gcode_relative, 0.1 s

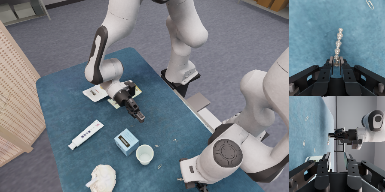R 399 -29 143, -18 97 -14, 1 14 99, 29. L 330 292 61, -1 -1 -100, -41 -91 1, 12. Camera 581 306 795, -32 -53 -79, -86 52 0

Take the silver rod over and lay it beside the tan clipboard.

T2 G91 G1 X0.4 Y-13.4 Z4.7 A-0.5 B0.0 C1.3 S0.2
